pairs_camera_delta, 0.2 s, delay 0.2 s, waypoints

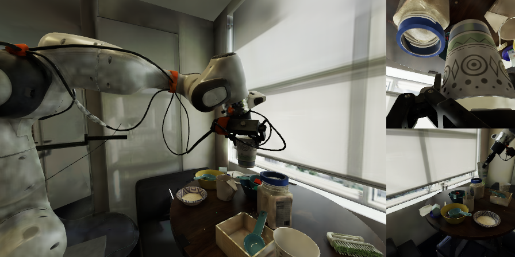R 209 69 568, 36 79 50, -78 -3 62, 82. Camera 400, -2 -100 -6

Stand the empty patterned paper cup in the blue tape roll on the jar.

position x=+60 y=+0 z=-10 rotation rx=-0.1 ry=+0.6 rz=+0.1 grip=+1
